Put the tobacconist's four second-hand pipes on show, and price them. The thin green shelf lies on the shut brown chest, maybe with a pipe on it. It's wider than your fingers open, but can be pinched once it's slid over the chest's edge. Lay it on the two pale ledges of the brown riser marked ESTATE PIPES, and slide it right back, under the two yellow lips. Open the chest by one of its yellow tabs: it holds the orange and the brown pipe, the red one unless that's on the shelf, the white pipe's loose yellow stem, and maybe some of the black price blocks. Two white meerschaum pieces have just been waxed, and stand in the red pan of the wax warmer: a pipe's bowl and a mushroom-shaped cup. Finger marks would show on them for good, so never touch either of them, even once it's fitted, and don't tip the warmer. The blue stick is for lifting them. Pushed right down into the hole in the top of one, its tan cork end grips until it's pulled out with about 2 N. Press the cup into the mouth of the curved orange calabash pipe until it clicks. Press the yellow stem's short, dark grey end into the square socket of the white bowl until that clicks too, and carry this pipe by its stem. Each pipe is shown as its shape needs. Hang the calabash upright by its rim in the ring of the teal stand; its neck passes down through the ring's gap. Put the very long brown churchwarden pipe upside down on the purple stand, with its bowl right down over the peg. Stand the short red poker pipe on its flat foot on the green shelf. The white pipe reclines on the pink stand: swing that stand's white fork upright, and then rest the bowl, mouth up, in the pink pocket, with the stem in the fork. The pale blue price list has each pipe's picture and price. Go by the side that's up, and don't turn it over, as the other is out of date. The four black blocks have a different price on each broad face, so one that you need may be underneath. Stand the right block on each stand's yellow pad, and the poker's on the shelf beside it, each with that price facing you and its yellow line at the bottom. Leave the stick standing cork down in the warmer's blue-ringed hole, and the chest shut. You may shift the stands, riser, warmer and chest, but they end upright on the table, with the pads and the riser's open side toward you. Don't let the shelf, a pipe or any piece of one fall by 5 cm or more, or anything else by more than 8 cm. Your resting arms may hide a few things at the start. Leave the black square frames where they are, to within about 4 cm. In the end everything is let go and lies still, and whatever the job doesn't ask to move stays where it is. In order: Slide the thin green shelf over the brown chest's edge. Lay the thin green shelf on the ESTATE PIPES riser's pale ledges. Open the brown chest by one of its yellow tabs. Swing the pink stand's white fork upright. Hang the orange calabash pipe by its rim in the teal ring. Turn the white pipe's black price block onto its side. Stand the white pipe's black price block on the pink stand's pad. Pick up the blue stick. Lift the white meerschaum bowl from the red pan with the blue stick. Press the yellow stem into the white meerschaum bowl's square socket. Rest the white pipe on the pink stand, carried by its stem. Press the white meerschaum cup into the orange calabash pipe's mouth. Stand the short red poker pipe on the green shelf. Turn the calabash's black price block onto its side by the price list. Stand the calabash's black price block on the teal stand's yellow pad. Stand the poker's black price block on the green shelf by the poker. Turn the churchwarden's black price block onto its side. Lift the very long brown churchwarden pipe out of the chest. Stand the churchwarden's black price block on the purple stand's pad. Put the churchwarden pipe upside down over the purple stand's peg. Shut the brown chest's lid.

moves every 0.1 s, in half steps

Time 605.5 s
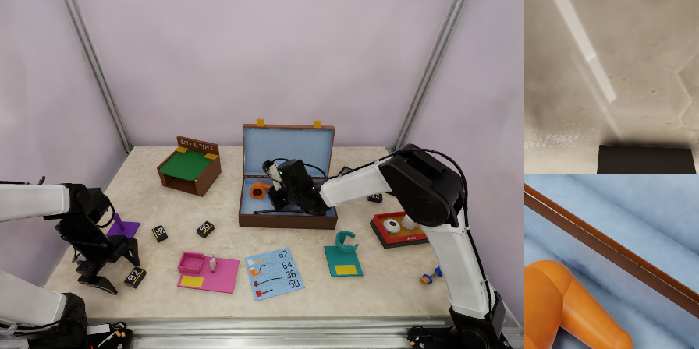C540 R510647407464557574582482554013 L419650330534593486528504596073

L517532511
L516528508
L514526507
L517530502
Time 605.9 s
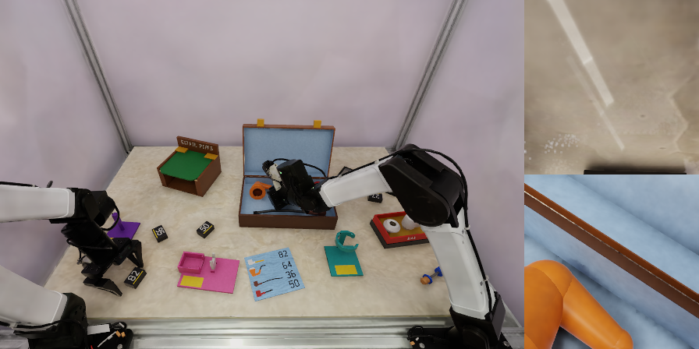C540 R510647407464557574582482554013 L420653331534593487528503596073

L516524499
L512514508504500496500
L510506516506500496500
L508502520506500496500
